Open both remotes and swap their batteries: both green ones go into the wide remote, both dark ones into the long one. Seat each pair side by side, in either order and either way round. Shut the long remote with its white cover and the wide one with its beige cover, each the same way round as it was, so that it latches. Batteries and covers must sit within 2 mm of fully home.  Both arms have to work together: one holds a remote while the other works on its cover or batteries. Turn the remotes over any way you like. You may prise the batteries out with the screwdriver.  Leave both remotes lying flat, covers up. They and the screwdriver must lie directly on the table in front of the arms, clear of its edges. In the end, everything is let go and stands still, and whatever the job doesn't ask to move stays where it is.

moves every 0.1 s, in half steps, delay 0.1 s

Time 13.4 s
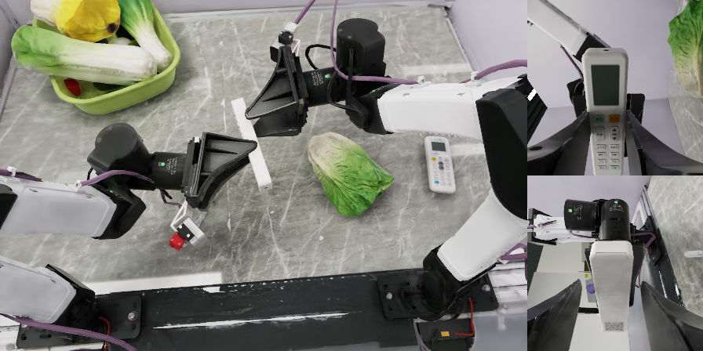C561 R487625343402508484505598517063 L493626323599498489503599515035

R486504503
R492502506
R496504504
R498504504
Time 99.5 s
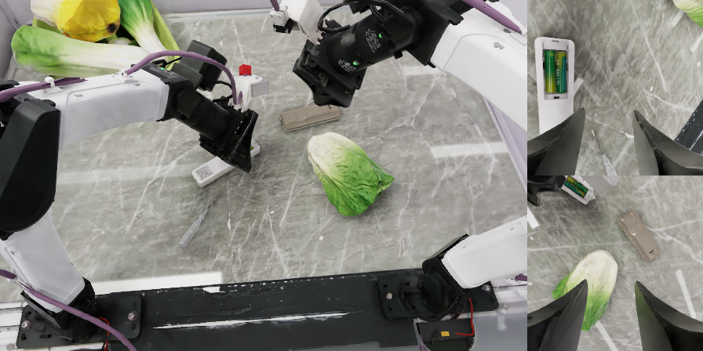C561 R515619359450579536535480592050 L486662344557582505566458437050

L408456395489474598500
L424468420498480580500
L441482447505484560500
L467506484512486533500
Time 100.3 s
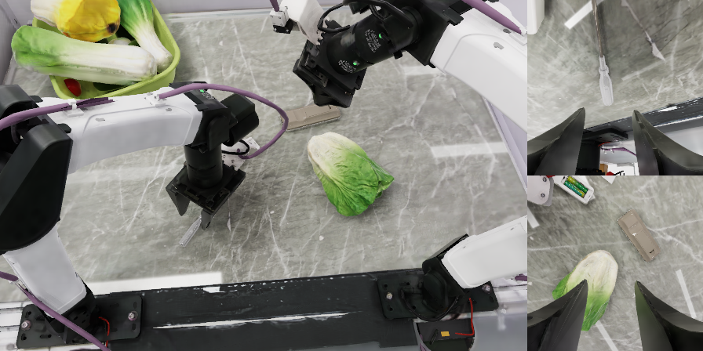C561 R515619359450579536535480592050 L466667319495600492586500449050

L534490534519498485500
L530490532517498485500
L530488532517498485500
L528488530517498487500
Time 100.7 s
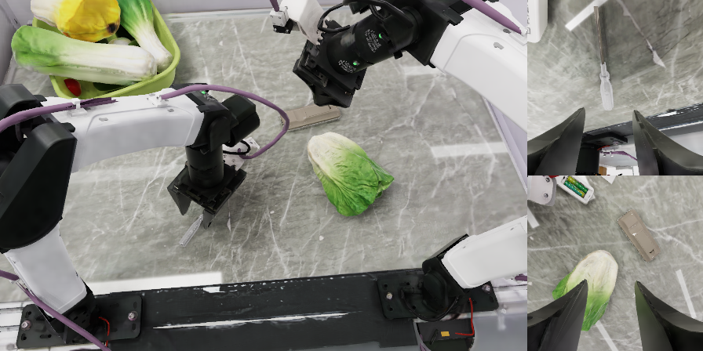C561 R515619359450579536535480592050 L467668321496600494586500449050

L525488523513500489500
L517486517511500491500
L513484513508500492500
L510486509506500494500
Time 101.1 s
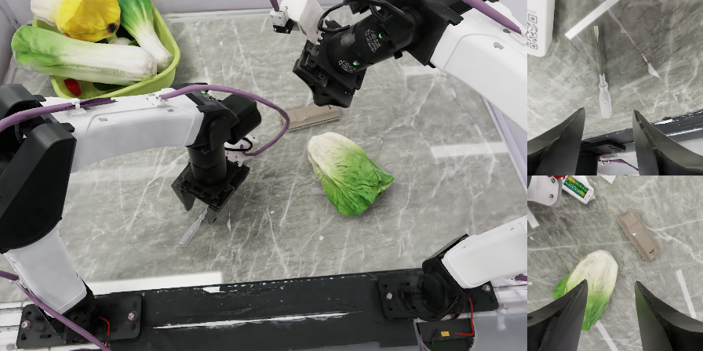C561 R515619359450579536535480592050 L469668323499600498587500450050

L506490506
L502496502
hold
L498502498
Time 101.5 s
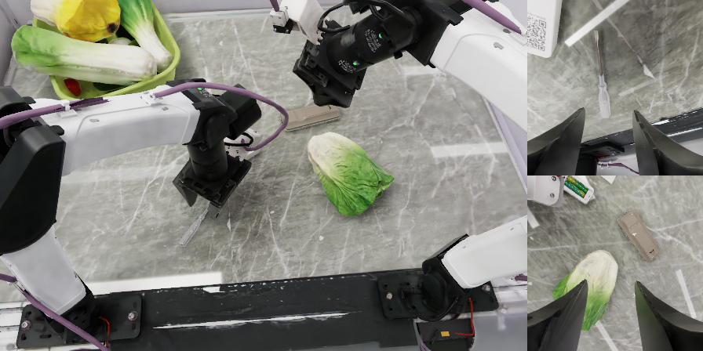C561 R515619359450579536535480592050 L470666324502600501587499450050

L498502498
L498502496
L498502496
L498502498
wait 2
L490518497498498500480
L484530497498496500480
L478538497498496502485
L476540493
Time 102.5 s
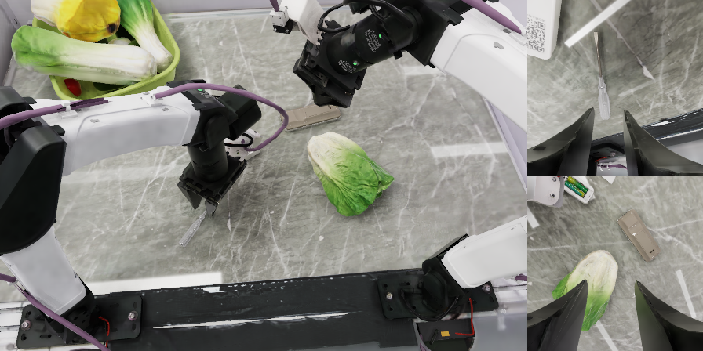C561 R515619359450579536535480592050 L470667324502600501587499450031

L480536497
L484534501
L486536501
L486536499
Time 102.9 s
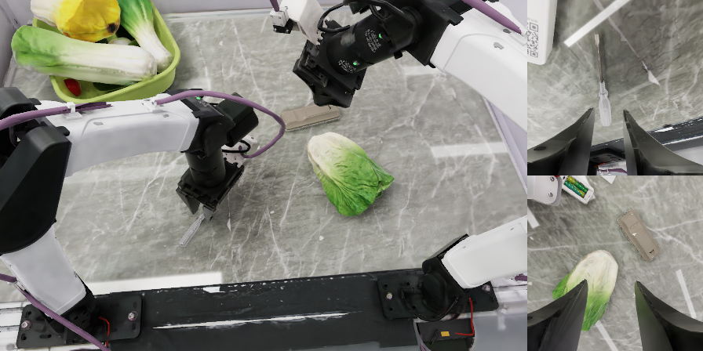C561 R515619359450579536535480592050 L469670323502600501587499450031

L484540499
L484542497496498504500
L484538497496498504500
L484530497496498504500
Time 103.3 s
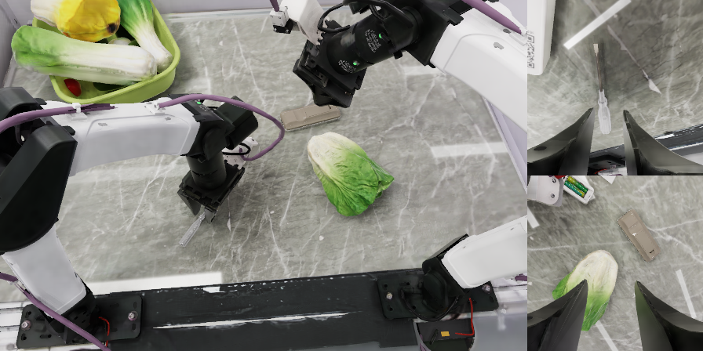C561 R515619359450579536535480592050 L469673324503600502587499451031

L484524497496498504500
L482522495496498504500
L482522495494498504500
L480522495494498504500
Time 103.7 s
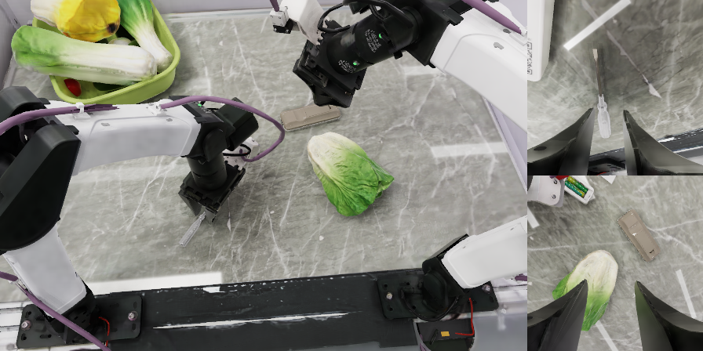C561 R515619359450579536535480592050 L469674324503600502587498451031

L482518495494498504500
L490512495
L498504496
hold
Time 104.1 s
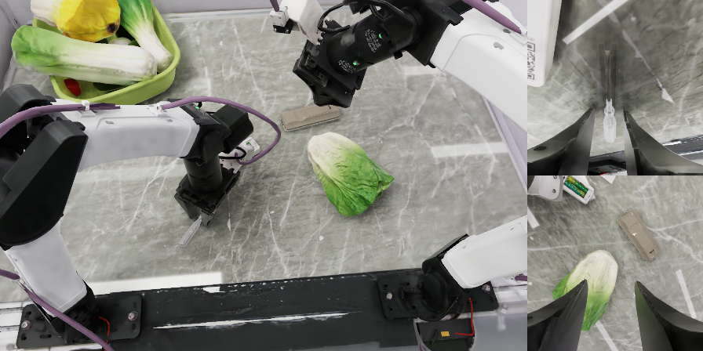C561 R515619359450579536535480592050 L467676324501600500588499452031

hold
hold
L500498498500500500469
L500500498500500500469
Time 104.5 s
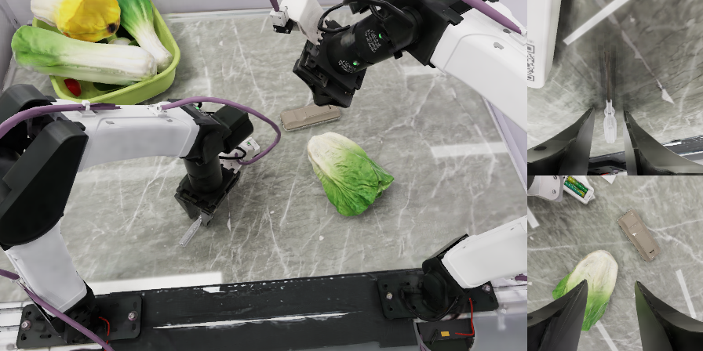C561 R515619359450579536535480592050 L467676324501600500588499452025

L500500498500500500480
L502498500500500500493
L502498500500500500493
L500498500500500500493
R492514506 L502498500
R483528511 L502498500
R477540517 L500478500504500496493
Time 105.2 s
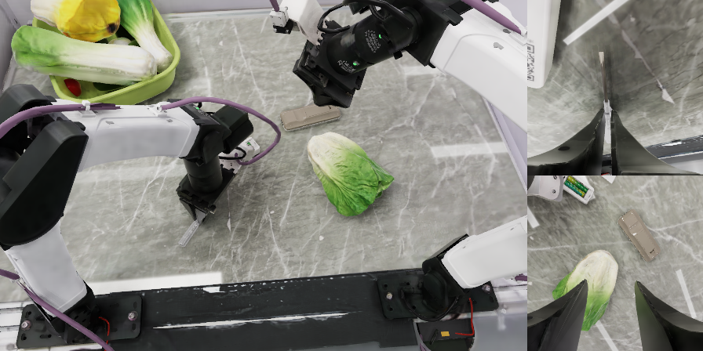C561 R515620359450579536535481592050 L466676324501600500588499452008

R471544524 L500458500508500492493
R464548528 L502438500515500489493
R460552530 L502422500517500485493
R460556530 L498416498517500485493
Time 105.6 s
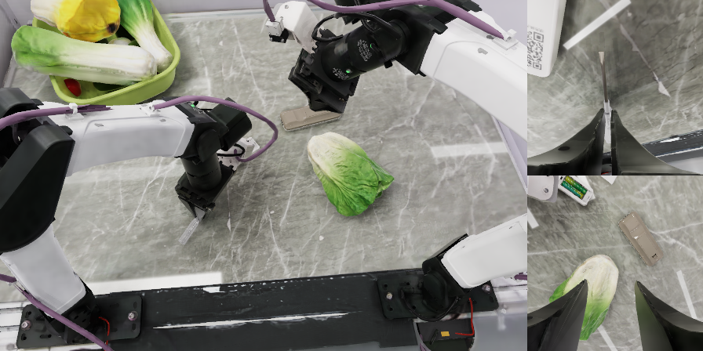C561 R514625360450579536535481592050 L467672324504600504587498452008

R462554532 L496420494515500487493
R470540526 L504422504492488498493
R477526521 L515418517471476508493
R483514515 L539432546462448494493
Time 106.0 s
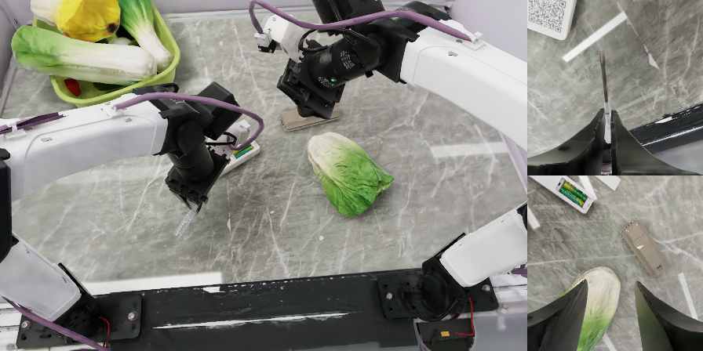C561 R510632362449579535534481592050 L467661324509599508588496452008

R487510513 L551458559459426480493
R487512509 L549480553454410469493
R490514507 L561480556454402463493
R492512508 L580474567454400457493
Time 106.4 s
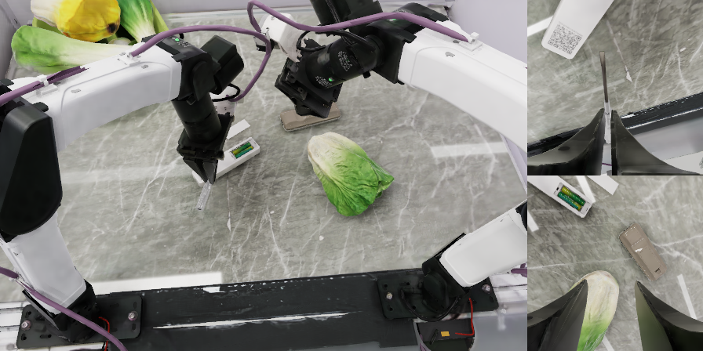C561 R509632363449578536534481592050 L473656335516599496597483484008

R496510506 L590470573452400455493
R500504504 L594468581449400453493
L597468590447402451493
L599466594441404451493
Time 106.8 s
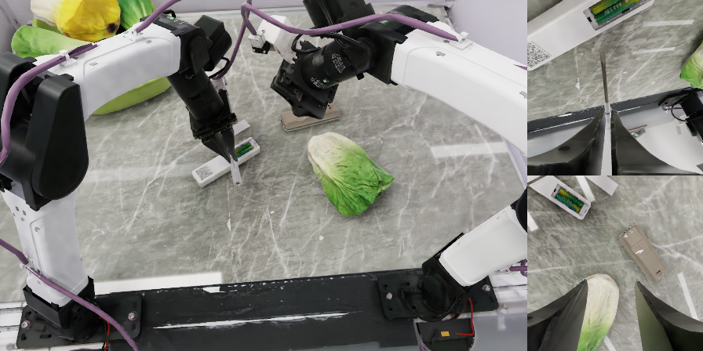C561 R508633364450579536535480592050 L482655345536592487589469533008

L599462596437406450493
L591458591440418455493
L581456585446430459493
L570456576452442461493
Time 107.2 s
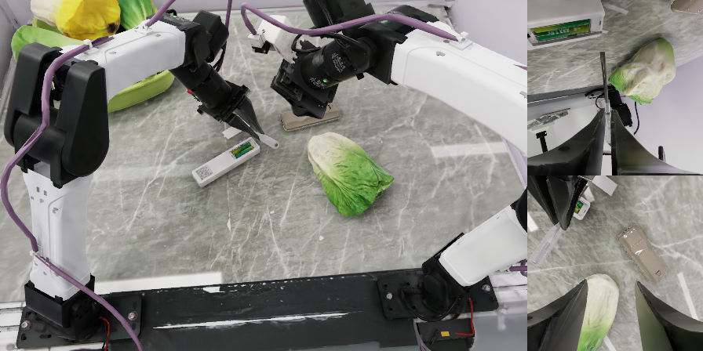C561 R508633364450579536535480591050 L493656356557580484561472574008

L564456574456448463493
L545462555468462470493
L530466540479476479493
L517468527489486483493
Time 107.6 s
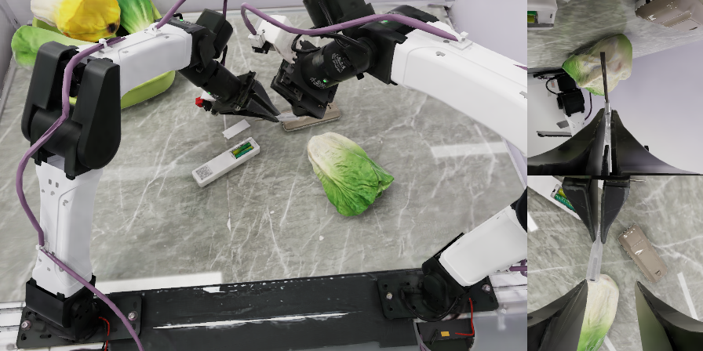C561 R508633364450579536535480591050 L501654363569570484539482590008

L511470521495492486493
L507474516497496488493
L505476516499496490493
L503480514500498492493
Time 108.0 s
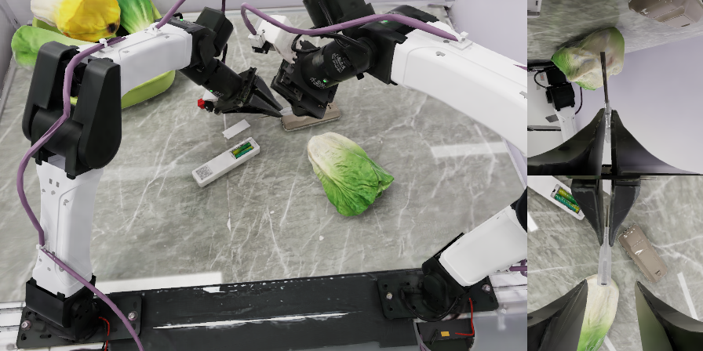C561 R508633364450579536535480591050 L502653364572568484535484592008

L504488508
L502496502
hold
hold
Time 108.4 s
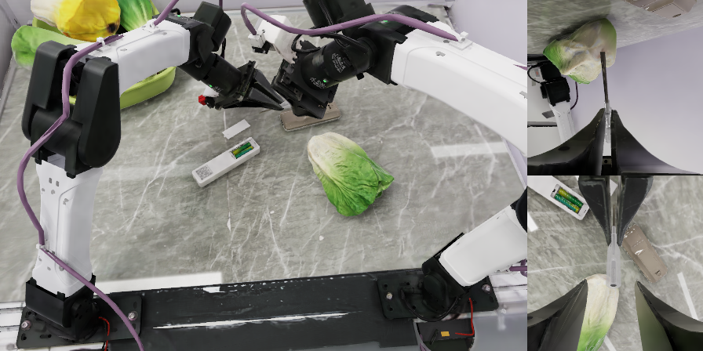C561 R508633364450579536535480591050 L503650366574565485534483593008

hold
hold
hold
R494508504500500500484
R485516509500500500484
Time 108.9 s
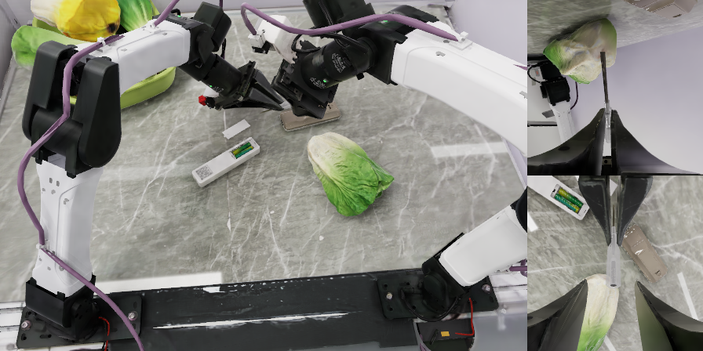C561 R508633364450579536535480591048 L503650366574565485534483593008

R485516509500500500488
R483522515
R483524519500500502500
R483524521
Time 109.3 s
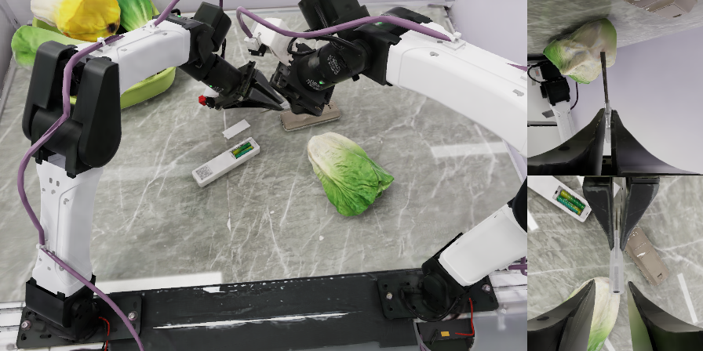C561 R507635364450579535534481592035 L503650366574565485534483593008

R485520517
R485518515
R485518513
R483520515
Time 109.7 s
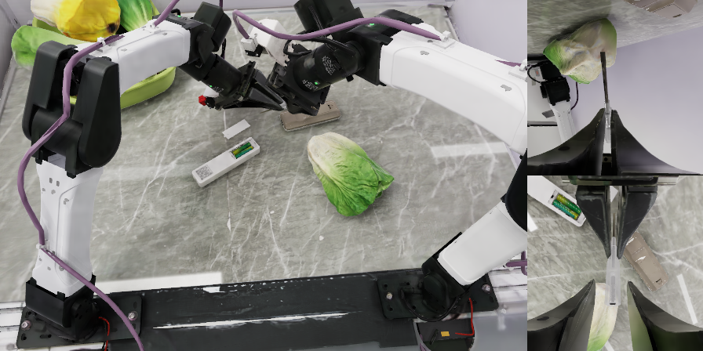C561 R505637366449579536534480592035 L503650366574565485534483593008

R483524515
R487520513
R489514511
R491510510
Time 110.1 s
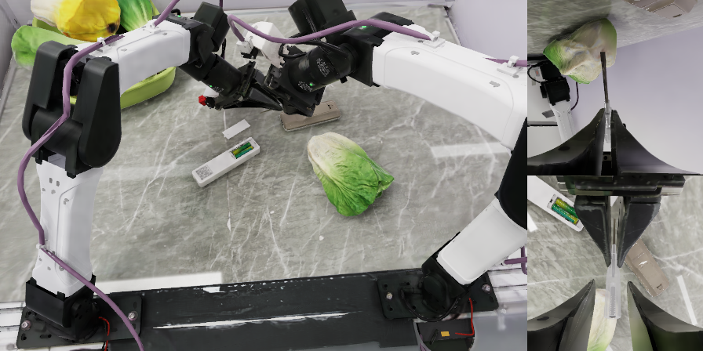C561 R504638367449579535534480592035 L503650366574565485534483593008

R494510508
R494510508
R496510506
R496508506
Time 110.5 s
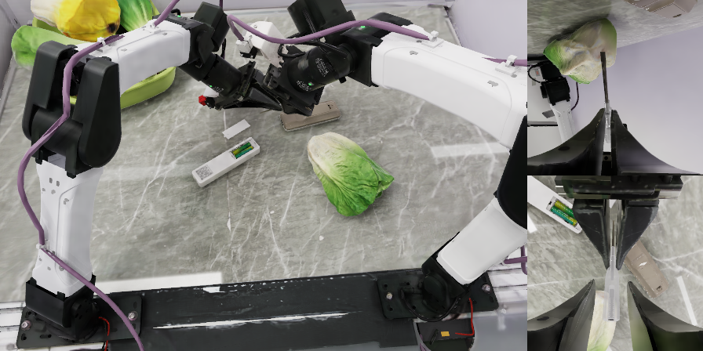C561 R503639368449578536534480592035 L503650366574565485534483593008

R498506504
hold
hold
hold
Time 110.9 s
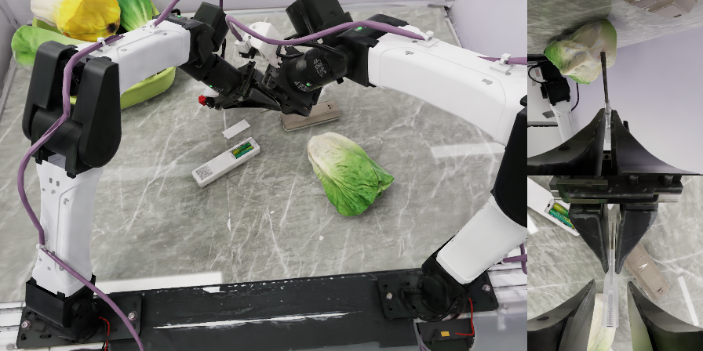C561 R503640368449578536535481592035 L503651366574565485534483592008

hold
hold
R502500498500500502466
R502500498500500502466
R502500498500500502477
